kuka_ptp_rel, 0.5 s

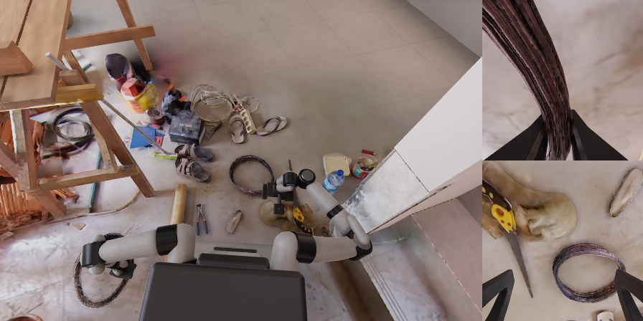R joints -35 67 -31 -125 -21 -51 -90, 360 -178 338, 1 1 -100, 4 100 1, 89. L joints -19 92 -83 -86 67 11 -9, 41 511 69, -9 1 -100, -13 -99 0, 19. Camera -107 -7 1415, 52 0 -85, 4 -100 3

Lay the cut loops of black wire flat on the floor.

L: PTP_REL {A1 1.83, A2 -2.50, A3 1.17, A4 2.77, A5 0.21, A6 -0.63, A7 -0.02}
L: GRIP(0.0)
